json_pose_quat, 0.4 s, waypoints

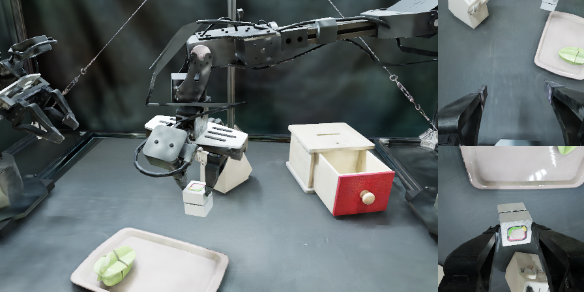R -83 36 127, 8 6 -99, 28 96 8, 33. L 16 291 181, 6 -76 -65, -100 -9 1, 69. Camera -583 -35 416, 92 6 -40, 7 -100 0
{"right": {"position": [-0.083, 0.036, 0.127], "rotation": [0.036, 0.145, 0.988, 0.035], "gripper": 0.033}, "left": {"position": [0.016, 0.291, 0.181], "rotation": [0.286, 0.673, -0.610, 0.305], "gripper": 0.069}}

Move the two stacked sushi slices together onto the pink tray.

{"right": {"position": [-0.114, 0.070, 0.115], "rotation": [0.030, 0.169, 0.984, 0.049], "gripper": 0.023}, "left": {"rotation": [0.286, 0.674, -0.610, 0.305]}}
